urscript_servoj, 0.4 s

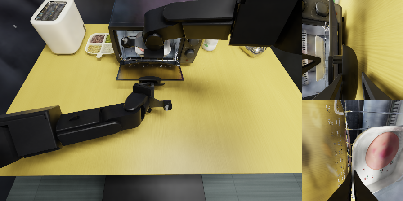R joints -81 11 101 -77 -54 14 67, 642 14 100, 41 0 -91, 91 -1 41, 4. L joints 35 -30 -80 105 -28 0 -52, 529 22 36, 86 -35 -37, -39 0 -92, 31. Torso joints 100. Base. Camera 217 25 470, 50 -1 -87, 0 -100 1
servoj([-1.4107, 0.1963, 1.7555, -1.3352, -0.9405, 0.2447, 1.1720]) # right
rq_move(246) # right
servoj([0.6095, -0.5289, -1.4017, 1.8240, -0.4933, 0.0029, -0.9019]) # left
rq_move(176) # left
set_torso([0.100])
set_base([0.000, 0.000, 0.0000])

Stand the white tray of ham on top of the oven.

servoj([-1.4158, 0.2232, 1.7547, -1.4789, -0.9639, 0.2287, 1.2332]) # right
rq_move(255) # right
rq_move(178) # left
set_base([0.000, 0.000, 0.0001])
